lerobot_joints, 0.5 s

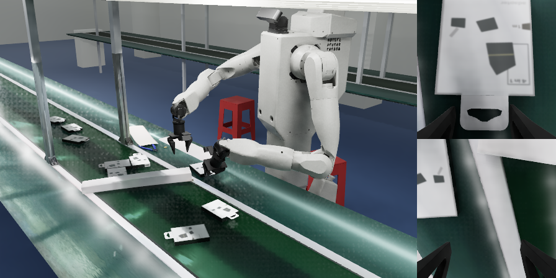R joints -49 -51 72 101 11 -42 72, 518 -181 104, -1 10 -99, 100 6 -1, 70. L joints 0 17 -31 -105 -39 37 70, 409 -34 21, 7 -54 -84, -99 -12 -1, 53. Camera 1061 1696 879, -33 -88 -34, -94 35 0
{"right_j1.pos": -49.3, "right_j2.pos": -50.8, "right_j3.pos": 71.7, "right_j4.pos": 100.8, "right_j5.pos": 11.3, "right_j6.pos": -42.1, "right_j7.pos": 72.4, "right_grip.pos": 77, "left_j1.pos": -0.2, "left_j2.pos": 17.1, "left_j3.pos": -31.1, "left_j4.pos": -104.8, "left_j5.pos": -38.6, "left_j6.pos": 36.7, "left_j7.pos": 69.7, "left_grip.pos": 58}

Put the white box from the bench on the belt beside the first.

{"right_j1.pos": -49.3, "right_j2.pos": -50.8, "right_j3.pos": 71.7, "right_j4.pos": 100.8, "right_j5.pos": 11.3, "right_j6.pos": -42.1, "right_j7.pos": 72.4, "right_grip.pos": 79, "left_j1.pos": -0.3, "left_j2.pos": 17.0, "left_j3.pos": -31.1, "left_j4.pos": -104.8, "left_j5.pos": -38.6, "left_j6.pos": 36.7, "left_j7.pos": 69.8, "left_grip.pos": 44}
